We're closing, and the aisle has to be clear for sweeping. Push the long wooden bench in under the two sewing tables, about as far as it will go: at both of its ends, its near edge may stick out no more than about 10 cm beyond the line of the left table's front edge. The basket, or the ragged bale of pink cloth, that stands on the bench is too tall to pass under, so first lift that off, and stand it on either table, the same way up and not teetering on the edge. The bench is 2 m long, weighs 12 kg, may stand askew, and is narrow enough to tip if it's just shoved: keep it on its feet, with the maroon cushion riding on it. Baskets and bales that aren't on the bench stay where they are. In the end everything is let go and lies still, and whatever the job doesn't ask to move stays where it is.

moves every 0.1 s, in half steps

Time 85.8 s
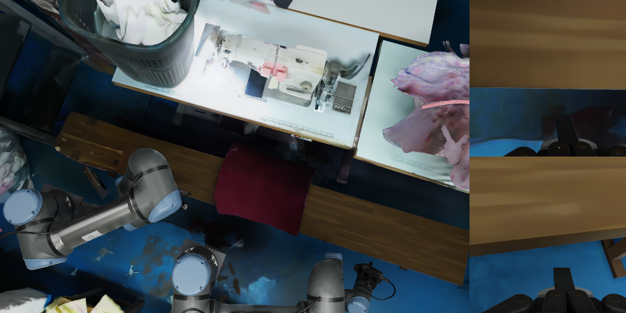C578 R655939213547574547584479450000 L436939285520596519595486472000

R487506506519500503500
R489506505516500502500
R489504505514500503500
R489504505517502504500
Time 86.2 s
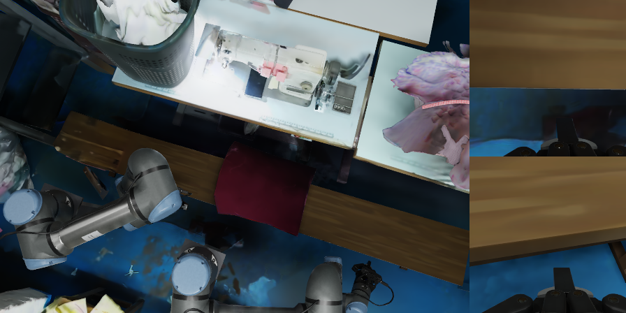C578 R653940214546570555584486448000 L436939285520596519595486472000

R489504505514500503500
R491504504512500502500
R491504504510500502500
R493504503510502502500
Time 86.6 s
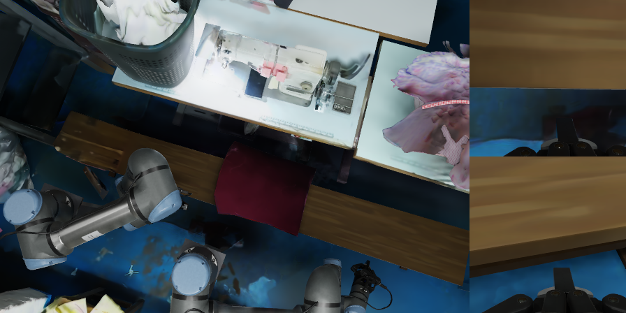C578 R652940215546566560584491447000 L436939285520596519595486472000

R493504503509502500500
R493504503507500501500
R493504503507500501500
R493504503508500503500
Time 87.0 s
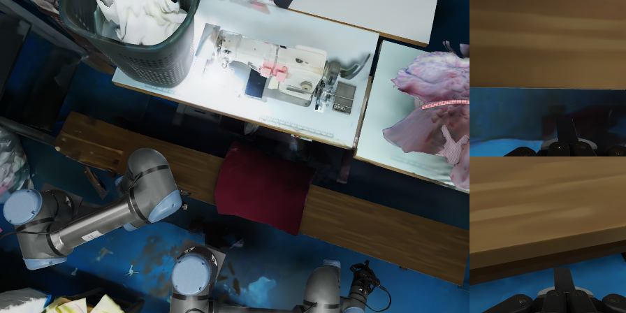C578 R651940215545563563584493446000 L436939285520596519595486472000

R493504503510500502500
R492504501510500502500
R492504501509500500500
R493504503509502500500
